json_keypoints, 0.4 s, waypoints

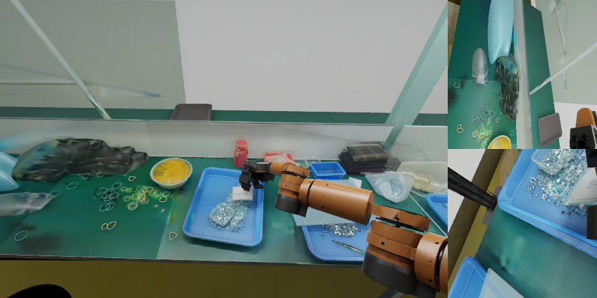R 729 -105 853, -54 27 -80, -71 36 60, 0, tips -99 -88 132, -85 -95 130, -44 -76 99, -38 -90 42, -19 -109 34. L 792 655 1558, 58 5 -81, 63 60 49, 49, tips -96 74 149, -102 124 152, -77 141 150, -38 91 41, -19 109 34. Base. Camera 93 2 1549, 81 0 -59, 0 -100 0
{"right": {"points": [794.1, -137.3, 948.6, 736.6, -108.3, 846.8, 722.3, -101.2, 858.9], "thumb": [-99.4, -88.2, 132.4], "index": [-85.4, -94.9, 130.0], "middle": [-43.5, -76.0, 99.1], "ring": [-37.5, -90.4, 41.5], "little": [-19.0, -108.8, 34.0]}, "left": {"points": [722.1, 648.4, 1655.0, 813.4, 675.6, 1574.3, 770.1, 634.2, 1540.7], "thumb": [-95.7, 74.1, 149.0], "index": [-101.7, 123.6, 152.5], "middle": [-77.3, 140.9, 150.3], "ring": [-37.7, 90.9, 41.1], "little": [-18.7, 109.2, 34.3]}, "base": [0.0, 0.0, 0.000]}

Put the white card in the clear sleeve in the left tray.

{"right": {"points": [791.3, -134.0, 945.9, 733.8, -105.6, 843.9, 719.5, -98.5, 856.0], "thumb": [-99.6, -88.3, 132.3], "index": [-85.5, -95.0, 130.1], "middle": [-43.6, -76.0, 98.9], "ring": [-37.6, -90.7, 41.8], "little": [-19.3, -109.1, 33.7]}, "left": {"points": [722.0, 648.5, 1655.0, 813.0, 675.3, 1574.1, 770.5, 634.6, 1540.9], "thumb": [-96.0, 73.5, 149.6], "index": [-101.2, 123.0, 152.4], "middle": [-76.8, 140.2, 150.2], "ring": [-37.4, 90.8, 41.8], "little": [-18.8, 109.3, 34.3]}}
